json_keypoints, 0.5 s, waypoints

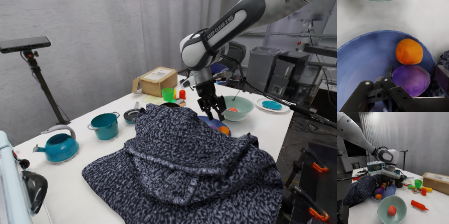R 530 11 93, -48 2 -88, -83 31 46, 66. Camera 297 569 500, 57 -62 -54, -75 -66 -4
{"arm": {"points": [587.8, 9.3, 198.2, 565.6, -2.1, 73.2, 494.4, 24.2, 112.8]}}

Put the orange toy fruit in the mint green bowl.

{"arm": {"points": [553.9, 12.2, 139.0, 531.6, 3.4, 14.0, 459.3, 21.1, 54.3]}}
